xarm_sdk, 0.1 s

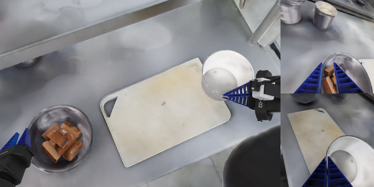R 278 -196 112, 46 66 -60, 88 -45 17, 5. L 381 330 122, 81 -27 -52, -8 -93 35, 30. Camera 149 104 777, 31 -13 -94, -38 -93 0
right.set_servo_cartesian([277.8, -196.0, 111.6, 163.8, -51.5, 75.6])
right.set_gripper_position(39)
left.set_servo_cartesian([381.2, 329.5, 122.3, 146.0, -51.0, 22.7])
left.set_gripper_position(245)

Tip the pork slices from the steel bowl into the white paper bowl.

right.set_servo_cartesian([277.8, -196.0, 111.6, 163.9, -51.5, 75.5])
right.set_gripper_position(20)
left.set_servo_cartesian([378.3, 333.3, 117.5, 145.5, -49.3, 23.5])
left.set_gripper_position(244)
